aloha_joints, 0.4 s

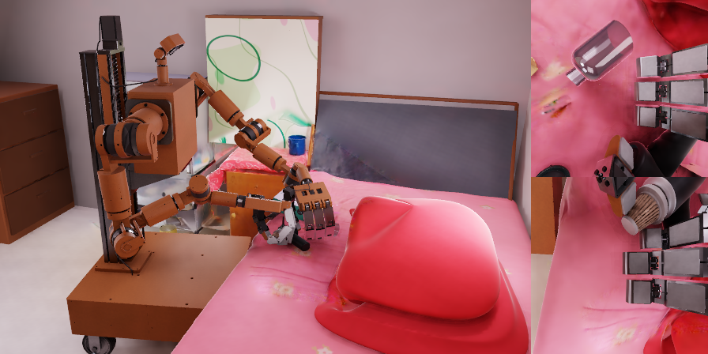R joints 93 -92 -120 -105 -52 38 28, 420 -174 33, -19 -19 -96, -63 77 -3, 18, tips -137 -54 129, -137 -96 123, -91 -103 116, -71 -129 105. L joints -138 -104 -55 20 -116 -49 -62, 528 -90 29, -9 24 -97, 86 -47 -19, 35, tips -131 64 126, -131 103 125, -107 130 125, -83 154 113. Camera 570 -1773 860, -10 93 -34, 99 11 0
[-2.405, -1.810, -0.958, 0.355, -2.023, -0.855, -1.079, 0.29, -0.131, 0.064, 0.126, -0.131, 0.103, 0.125, -0.107, 0.130, 0.125, -0.083, 0.154, 0.113, 1.627, -1.602, -2.090, -1.835, -0.915, 0.671, 0.484, 0.16, -0.137, -0.054, 0.129, -0.137, -0.096, 0.123, -0.091, -0.103, 0.116, -0.071, -0.129, 0.105]

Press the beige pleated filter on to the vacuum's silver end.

[-2.404, -1.810, -0.958, 0.355, -2.023, -0.855, -1.079, 0.29, -0.131, 0.064, 0.126, -0.131, 0.103, 0.125, -0.107, 0.130, 0.125, -0.083, 0.154, 0.113, 1.620, -1.589, -2.088, -1.847, -0.902, 0.666, 0.484, 0.15, -0.137, -0.054, 0.129, -0.137, -0.096, 0.123, -0.091, -0.103, 0.116, -0.071, -0.130, 0.105]
